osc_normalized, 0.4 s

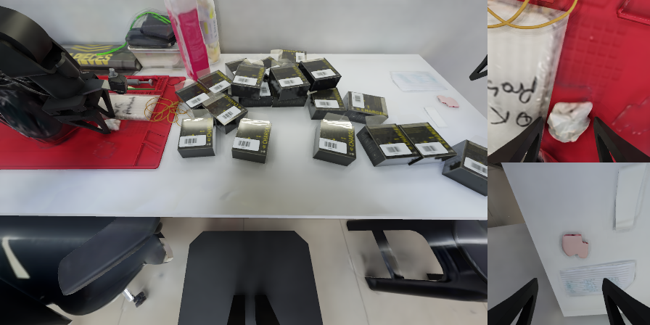R 570 -559 82, 17 -2 -99, 15 99 1, 64. L 493 359 19, 2 -1 -100, -98 -18 -2, 52. Base. Camera 220 24 299, 49 0 -87, 0 -100 0

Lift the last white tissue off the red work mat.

[0.000, 0.000, 0.000, 0.000, 0.000, 0.000, -0.30, 0.004, 0.000, 0.001, -0.001, -0.009, -0.003, 0.20, 0.000, 0.000, 0.000]
